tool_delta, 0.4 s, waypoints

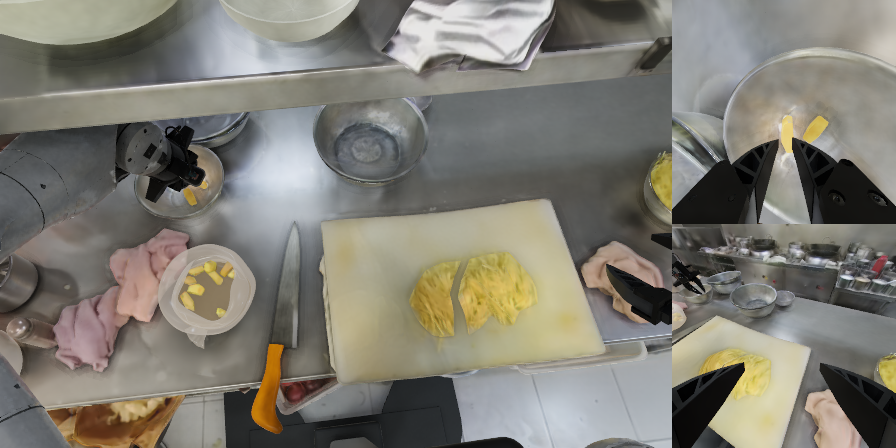R 420 546 199, -40 58 71, 87 -1 50, 89. L -298 725 444, 5 94 32, -44 31 -84, 26. Camera 773, 0 91 42, 100 0 0

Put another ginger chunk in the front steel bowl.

L541543414496506497500
